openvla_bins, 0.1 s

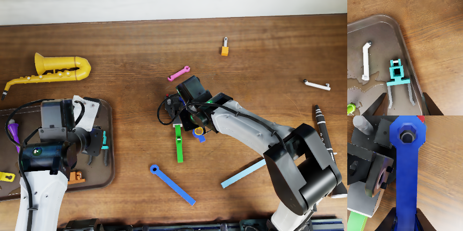R 58 4 900, -12 5 99, 93 -35 13, 16. L -211 45 751, 9 -13 99, 98 18 -6, 31. Camera 890, 0 -36 -93

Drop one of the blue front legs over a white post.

128 128 129 126 128 128 1 128 128 128 128 128 128 87
